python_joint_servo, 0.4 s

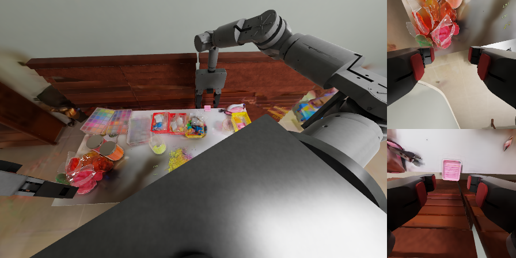R joints -5 76 124 26 143 -64 30, 629 -466 8, -1 0 -100, 49 87 0, 106. L joints -158 -65 139 -111 -80 127 -33, 447 372 216, -1 2 -100, -71 -70 -1, 106. Torso joints 516. Base. Head -32 58. Camera 131 -31 726, 44 -28 -85, -53 -85 0
right.servo_j([-0.085, 1.320, 2.161, 0.458, 2.499, -1.121, 0.517])
right.gripper.move(0.106)
left.servo_j([-2.753, -1.140, 2.418, -1.942, -1.392, 2.216, -0.579])
left.gripper.move(0.106)
torso.move(0.516)
base.move(0.000, 0.000, 0.000)
head.move(-0.557, 1.012)

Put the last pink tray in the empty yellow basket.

right.servo_j([-0.080, 1.314, 2.158, 0.467, 2.499, -1.116, 0.518])
right.gripper.move(0.097)
head.move(-0.557, 1.011)
